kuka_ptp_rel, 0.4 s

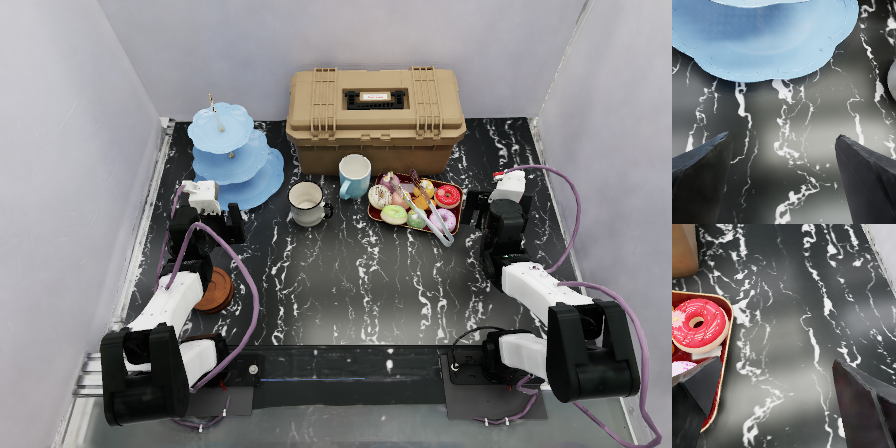R joints 6 69 22 27 20 0, 348 -334 121, 92 -26 -30, -24 -96 11, 83. L joints 7 63 23 14 11 1, 328 304 106, 90 -10 -42, -7 -99 8, 76. Camera -184 20 947, 51 2 -86, -1 -100 -3

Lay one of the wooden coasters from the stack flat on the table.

R: PTP_REL {A1 -1.00, A2 -1.58, A3 8.86, A4 -18.42, A5 -13.32, A6 -3.24}
R: GRIP(65.7)
L: PTP_REL {A1 7.81, A2 -2.60, A3 8.70, A4 -26.31, A5 -0.32, A6 5.96}
L: GRIP(50.6)
